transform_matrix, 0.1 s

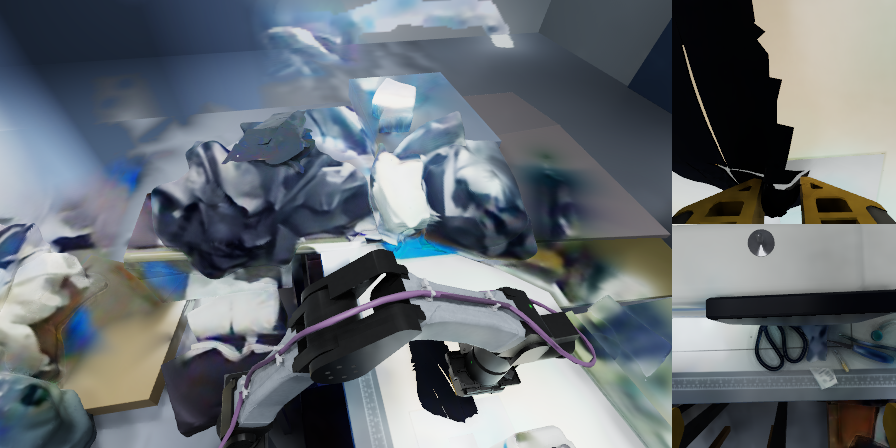R 272 -201 321, 47 1 -88, -1 -100 -2, 93. L 408 161 48, 2 0 -100, 100 -5 2, 13. Camera 135 -2 701, 11 67 -73, 99 -17 0
right matrix: 0.883 -0.008 0.470 0.272 -0.016 -1.000 0.013 -0.201 0.470 -0.019 -0.882 0.321; gripper: 0.093
left matrix: 0.045 0.999 0.016 0.408 0.999 -0.045 0.001 0.161 0.002 0.016 -1.000 0.048; gripper: 0.013

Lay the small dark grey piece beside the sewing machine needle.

right matrix: 0.883 -0.008 0.470 0.272 -0.017 -1.000 0.013 -0.201 0.470 -0.019 -0.882 0.321
left matrix: 0.030 1.000 -0.010 0.402 1.000 -0.030 0.000 0.148 0.000 -0.010 -1.000 0.038; gripper: 0.000
